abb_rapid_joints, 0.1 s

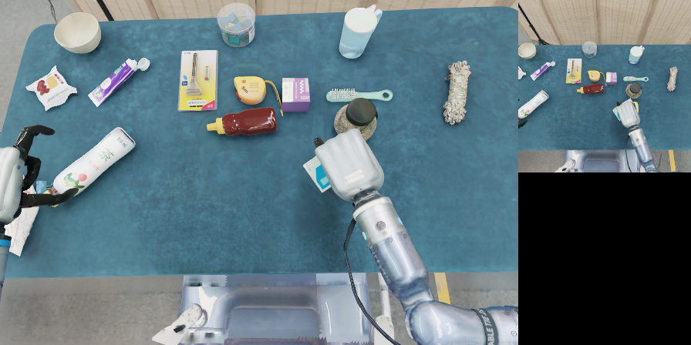R joints 22 -103 21 -115 -60 67 -95, 371 -124 138, 21 11 -97, 79 56 24, 57, tips -29 91 117, -44 139 131, -41 81 83, -51 85 62, -65 76 51. L joints -6 -66 -5 -111 81 90 16, 338 355 227, 55 -39 -74, 83 26 49, 91, tips -17 72 137, -10 152 144, 11 77 95, 23 85 78, 40 86 69. Camera 150 0 715, 33 4 -94, 1 -100 -4
T_ROB_R: MoveAbsJ [21.8,-103.2,20.8,-114.9,-59.6,67.4,-94.8], vmax, fine, tool0;
T_ROB_R: g_MoveTo 56.9;
T_ROB_R: Set_thumb [-28.6,91.0,116.7];
T_ROB_R: Set_index [-43.9,138.8,130.6];
T_ROB_R: Set_middle [-41.4,81.3,83.0];
T_ROB_R: Set_ring [-51.5,84.7,62.1];
T_ROB_R: Set_little [-65.2,75.9,50.8];
T_ROB_L: MoveAbsJ [-6.0,-66.4,-4.9,-111.0,81.4,90.0,16.2], vmax, fine, tool0;
T_ROB_L: g_MoveTo 91.0;
T_ROB_L: Set_thumb [-17.4,71.7,136.8];
T_ROB_L: Set_index [-10.5,152.0,144.4];
T_ROB_L: Set_middle [10.6,76.7,95.3];
T_ROB_L: Set_ring [23.4,84.6,77.6];
T_ROB_L: Set_little [39.6,86.2,68.6];

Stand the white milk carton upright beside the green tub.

T_ROB_R: MoveAbsJ [29.7,-115.0,30.5,-110.4,-43.4,69.1,-97.4], vmax, fine, tool0;
T_ROB_R: g_MoveTo 35.7;
T_ROB_R: Set_thumb [-28.7,90.8,116.9];
T_ROB_L: g_MoveTo 94.9;
T_ROB_L: Set_thumb [-17.4,71.8,136.7];
